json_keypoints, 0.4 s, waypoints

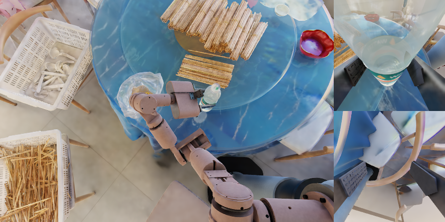R 430 -430 136, 3 -2 -100, -5 -100 2, 82. L 399 368 182, 23 -85 -47, -96 -26 2, 61. Camera 102 525 982, 28 3 -96, 3 -100 -2
{"right": {"points": [426.8, -428.0, 255.6, 432.6, -379.7, 134.7, 427.6, -481.1, 136.6]}, "left": {"points": [372.2, 471.0, 238.3, 360.2, 357.7, 182.9, 438.5, 379.1, 181.6]}}

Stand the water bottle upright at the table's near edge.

{"right": {"points": [426.7, -428.1, 255.6, 432.4, -379.8, 134.7, 427.5, -481.2, 136.6]}, "left": {"points": [312.5, 536.0, 204.9, 306.3, 424.3, 149.3, 373.5, 442.5, 148.8]}}
